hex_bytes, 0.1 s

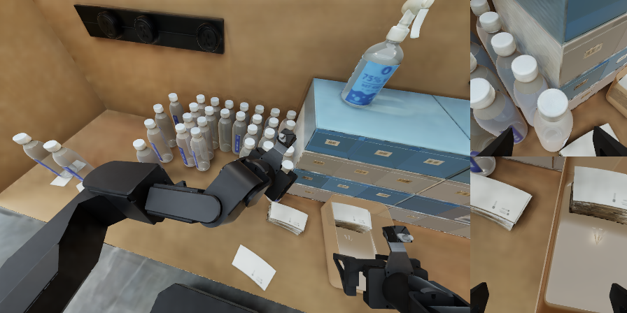R 287 425 50, 1 82 57, 100 0 -2, 94. L 122 342 238, 63 53 57, 67 0 -74, 61. Base. Camera 571, 2 78 62, 100 -3 0

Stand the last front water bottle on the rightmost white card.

8008008008008008000DD82780881D7F8831823601800800800
